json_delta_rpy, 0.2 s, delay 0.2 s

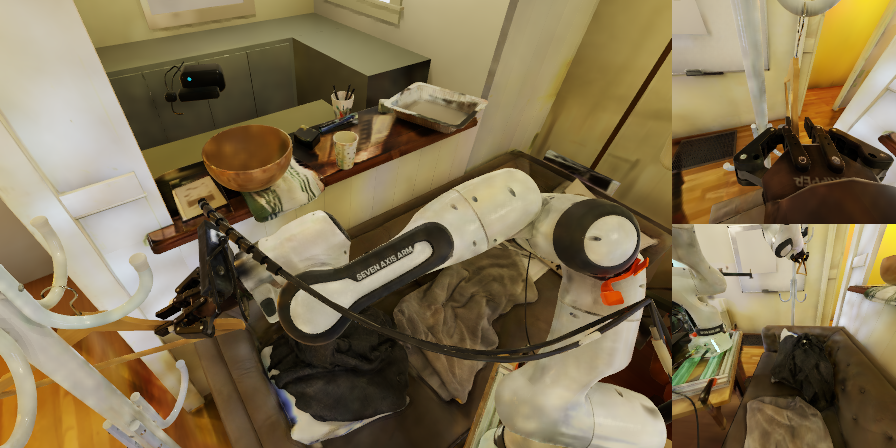R 644 312 515, 56 72 -40, 80 -60 3, 30. Camera 222 404 1045, 41 -60 -69, -82 -57 0

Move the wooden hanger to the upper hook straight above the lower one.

{"arm": {"position": {"x": 0.1, "y": 0.4, "z": 0.8}, "grip": 0.66}}
